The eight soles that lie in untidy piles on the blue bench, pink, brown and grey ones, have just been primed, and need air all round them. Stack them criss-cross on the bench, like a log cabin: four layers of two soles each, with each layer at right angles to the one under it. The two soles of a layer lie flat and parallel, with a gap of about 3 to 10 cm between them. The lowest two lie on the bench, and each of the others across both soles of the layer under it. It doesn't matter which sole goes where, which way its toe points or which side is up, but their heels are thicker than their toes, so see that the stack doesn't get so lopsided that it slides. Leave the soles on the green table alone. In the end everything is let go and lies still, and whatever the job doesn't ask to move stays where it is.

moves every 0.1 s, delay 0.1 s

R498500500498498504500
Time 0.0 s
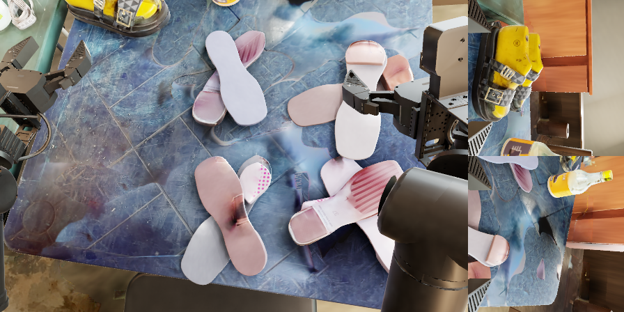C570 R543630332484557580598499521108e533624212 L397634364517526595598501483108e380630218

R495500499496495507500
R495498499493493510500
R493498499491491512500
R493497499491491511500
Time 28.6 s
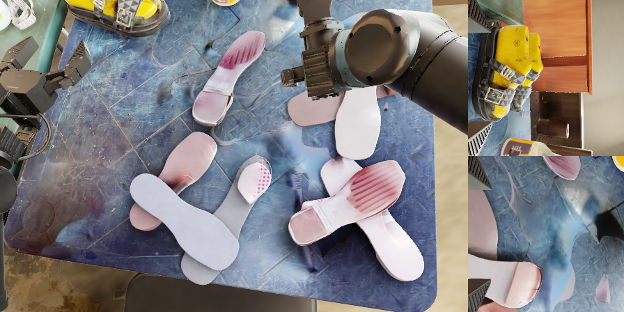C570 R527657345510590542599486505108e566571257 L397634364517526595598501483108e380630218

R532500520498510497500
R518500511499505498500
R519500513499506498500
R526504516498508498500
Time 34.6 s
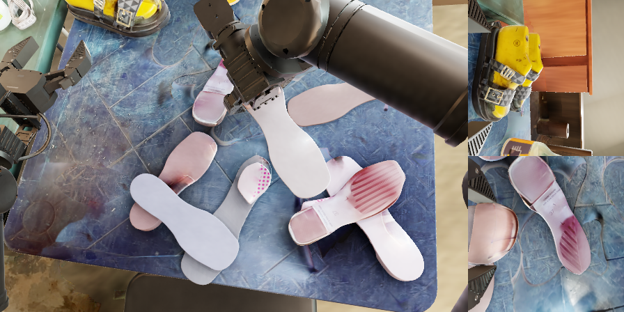C570 R489655332497596529586488550083e551574269 L397634364517526595598501483108e380630218

R474500490499492501490
R470500488499490500490
R463499485498489501490
R474498491499492501490
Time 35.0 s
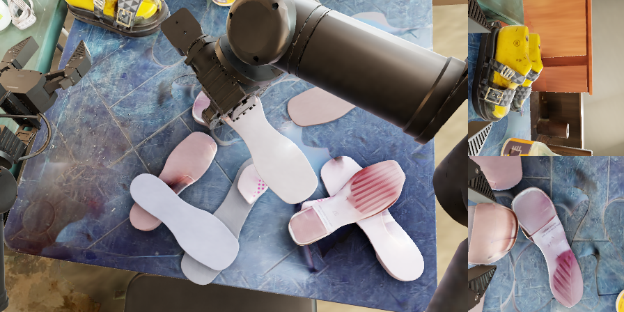C570 R478655327493596526579490561083e546575271 L397634364517526595598501483108e380630218

R475499491499492500490
R471500489498491500490
R464500486498489501490
R476499491499492500490
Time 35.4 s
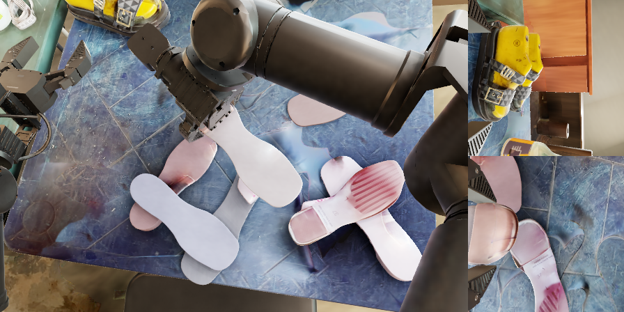C570 R466655321489597522570492571083e540576275 L397634364517526595598501483108e380630218

R477504491499492500490
R472509490498491500490
R468511487498490500490
R477508490499493500490
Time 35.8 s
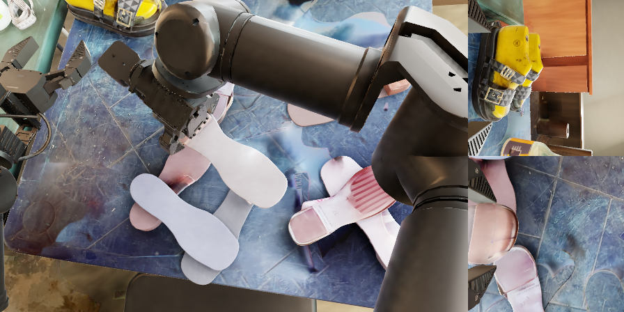C570 R456657317486597519561493579083e533577277 L397634364517526595598501483108e380630218

R488513495499495500490
R495518498499496500490
R496518497499497499490
R496514497e495499502
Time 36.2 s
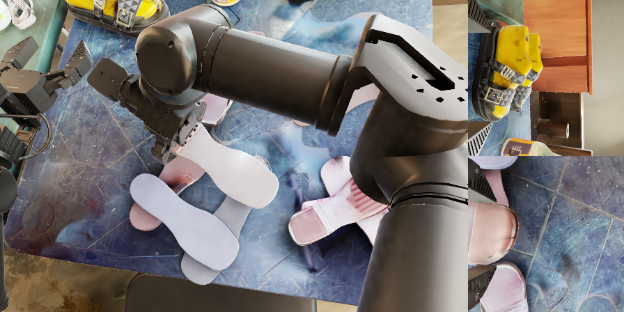C570 R452663316485597517556494583083e529579278 L397634364517526595598501483108e380630218

R496511497499498500490e497497502
R499509500
R499507501500499500490
R498507500
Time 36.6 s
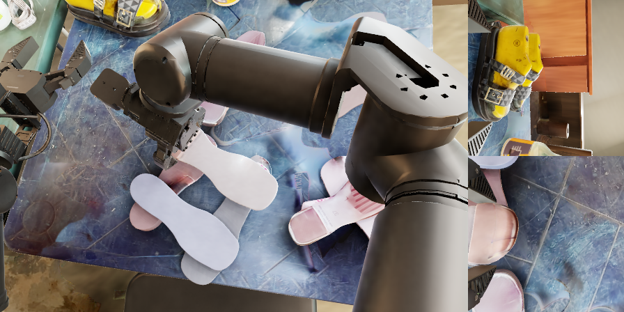C570 R451667315485598516554495584083e528579278 L397634364517526595598501483108e380630218

R498508499500498500490
R497508499
R498505499
R498502499
